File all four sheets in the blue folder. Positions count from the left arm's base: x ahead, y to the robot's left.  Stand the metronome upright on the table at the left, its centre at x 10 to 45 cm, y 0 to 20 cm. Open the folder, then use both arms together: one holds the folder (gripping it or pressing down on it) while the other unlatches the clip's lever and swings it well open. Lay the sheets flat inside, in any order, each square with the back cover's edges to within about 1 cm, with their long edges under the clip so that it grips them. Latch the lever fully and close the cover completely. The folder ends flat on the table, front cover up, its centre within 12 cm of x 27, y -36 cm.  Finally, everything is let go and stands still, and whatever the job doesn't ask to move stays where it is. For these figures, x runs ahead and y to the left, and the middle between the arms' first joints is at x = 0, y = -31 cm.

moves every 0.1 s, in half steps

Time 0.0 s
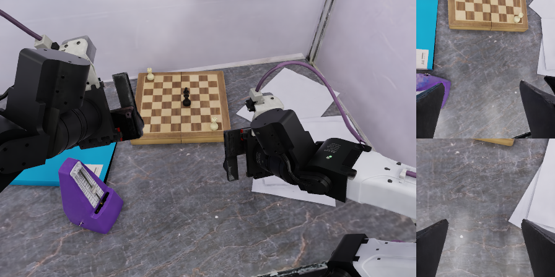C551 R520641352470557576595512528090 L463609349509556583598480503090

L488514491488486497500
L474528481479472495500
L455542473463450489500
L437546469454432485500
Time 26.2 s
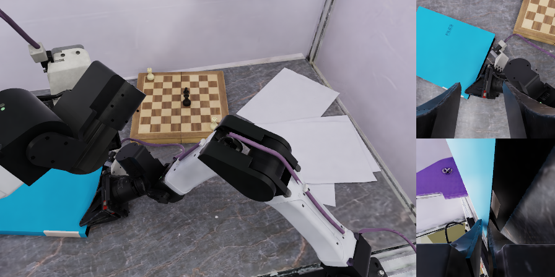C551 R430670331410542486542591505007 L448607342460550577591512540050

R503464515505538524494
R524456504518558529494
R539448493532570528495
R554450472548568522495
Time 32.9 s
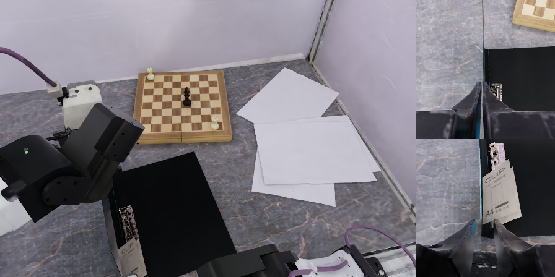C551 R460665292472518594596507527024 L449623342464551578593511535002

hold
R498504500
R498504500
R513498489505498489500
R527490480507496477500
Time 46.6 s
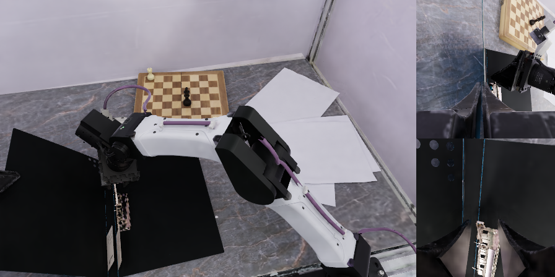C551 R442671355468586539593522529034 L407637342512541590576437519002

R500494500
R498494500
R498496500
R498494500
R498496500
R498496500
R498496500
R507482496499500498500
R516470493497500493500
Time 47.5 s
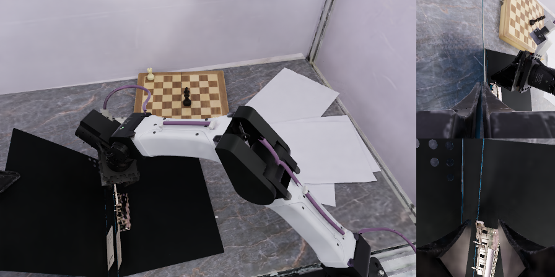C551 R443671355469587539593521529034 L407637342512541591576437518002

R522442495495506495500
R527418500497512497500
R558422507493536496500
R587432516489558495500
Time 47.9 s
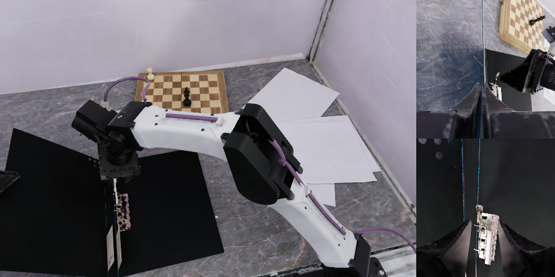C551 R446663354473588539595519524034 L407637342512541591576437518002

R634456525482582490500
R674482530477596482500
R705506538471604475500
R713514538470606470500
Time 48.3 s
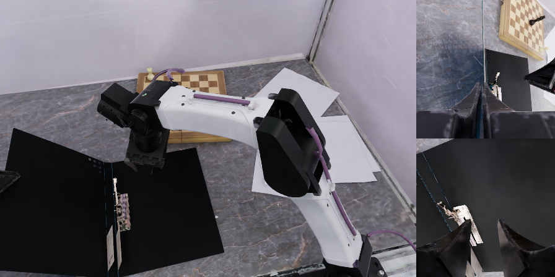C551 R467657360493592538597514483034 L407637342512541591576437518002

R704514540471602473500
R696512540473598473500
R688514556478592478500
R683516568481588483500
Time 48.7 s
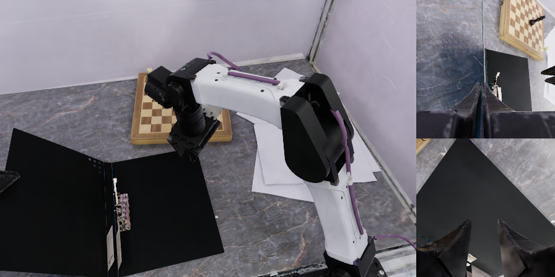C551 R490657370513595527583504444034 L407637342512541591576437518002

R683520580488582489500
R681522586493576494500
R675522586495570495500
R668524591497568497500
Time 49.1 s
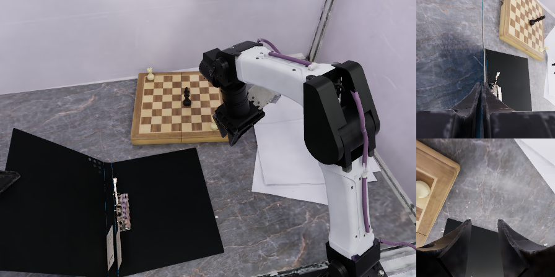C551 R521660388525596515551500414034 L407637342512541591576437518002

R658526597497566497495
R653532600497566497495
R640540603494562499495
R635550589490558498500
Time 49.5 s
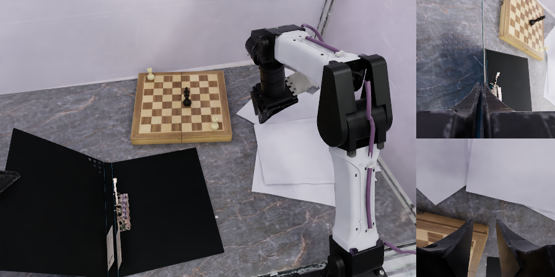C551 R545659407527596511521506402029 L407637342512541591576437518002

R607550562488544497500
R579544539488532497500
R543534510488518497500
R522530493486510497500
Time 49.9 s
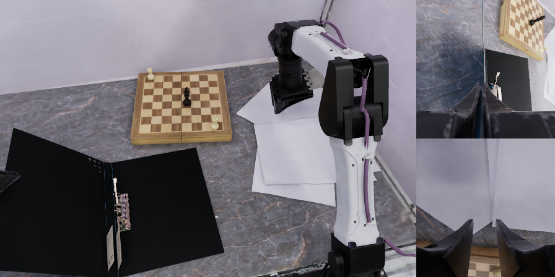C551 R556661416528596508506507400029 L407637342512541591576437518002

R514530483486506497500
R515532481486506497500
R515534481486506497500
R514534483486506497500
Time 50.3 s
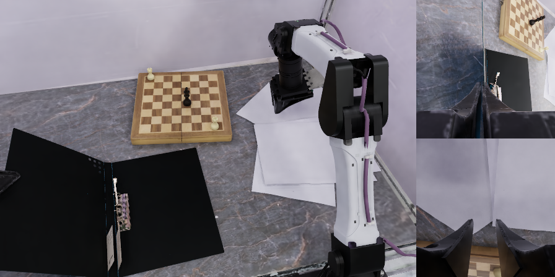C551 R556662416528596507505506400029 L407637342512541591576437518002

R512532482486504497500
R510526484488502497500
R509512490494502499500
R507500496
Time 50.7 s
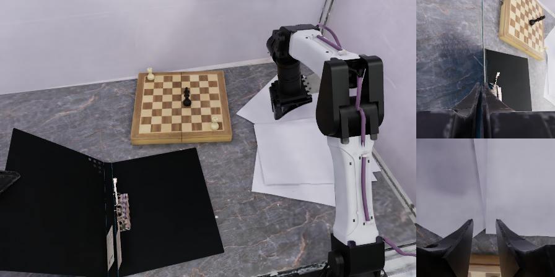C551 R557666414529596502504501400029 L407637342512541591576437518002

R507498497
R507498497
R502498499
R500494500
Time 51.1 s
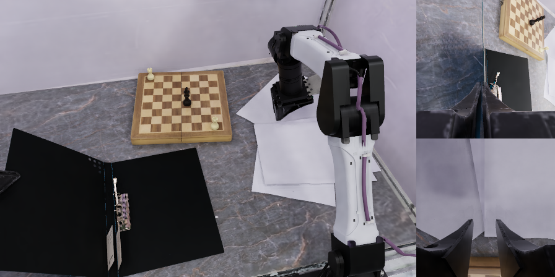C551 R558667414529596501504500400029 L407637342512541591576437518002

R498494501
R500494502
R498494501
R497492503
R499492504
R499492504
R493510513506500501500
R487526522512500503500
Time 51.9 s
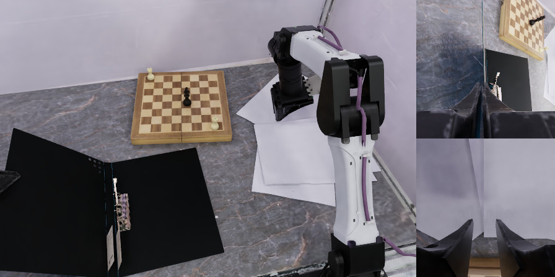C551 R558667413529596501503500400029 L407637342512541591576437518002

R485542519510500502500
R484550517508498502500
R487542513508498502500
R488542507504498501500
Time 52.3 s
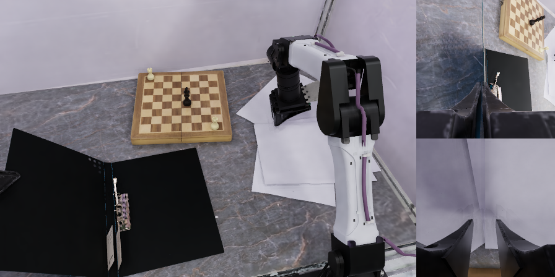C551 R558674414529596502503501400029 L407637342512541591576437518002

R489534502
R489520504
R490512506
R490510506
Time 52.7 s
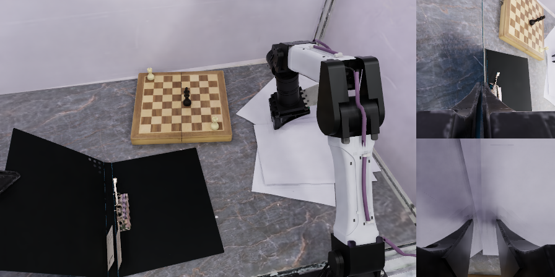C551 R558676413529596502503501400029 L407637342512541591576437518002

R490508506
R491508504
R489508504500498500472
R491508504500498500472
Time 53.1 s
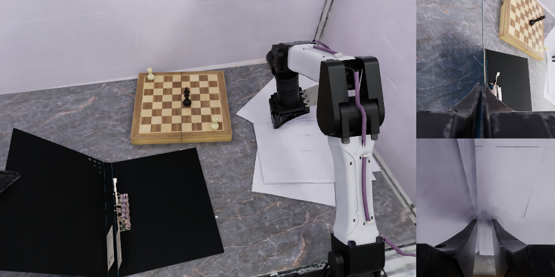C551 R558676413529596502503502400014 L407637342512541591576437518002

R490506506500498500482
R492508498498498500492
R494508499498498500492
R496508499498500501492
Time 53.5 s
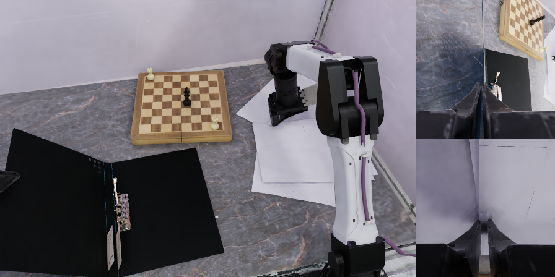C551 R557676414530595504504503400009 L407637342512541591576437518002

R499508498496500501492
R499508494
R500492490494500501492
R501476486492498500492
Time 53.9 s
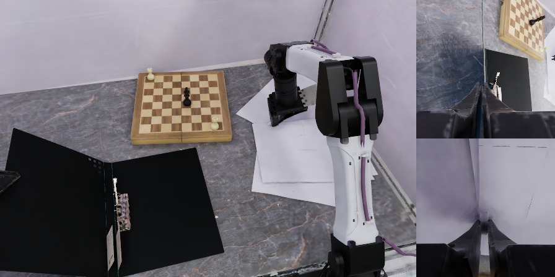C551 R557676414530595503504502400009 L407637342512541591576437518002

R487464476490490500492
R471454465490480500492
R443456437490462498492
R419454417492448498492
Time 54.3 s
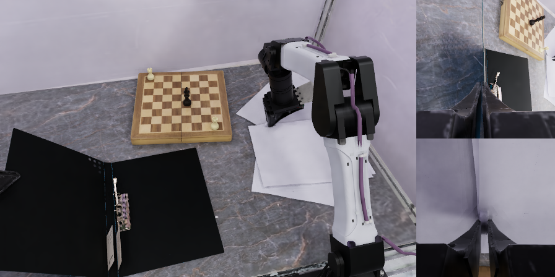C551 R551674410530595501513497401009 L407637342512541591576437518002

R407452396496438499492
R405444396505434503492
R415450396509432504492
R422460395511432507492
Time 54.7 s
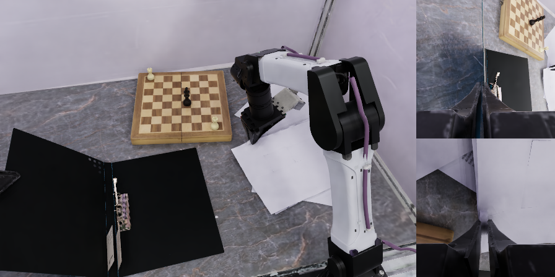C551 R535671391530595508545493411009 L407637342512541591576437518002

R431472389509430506492
R435478382507428506492
R442480378505424505492
R445478374505422505492
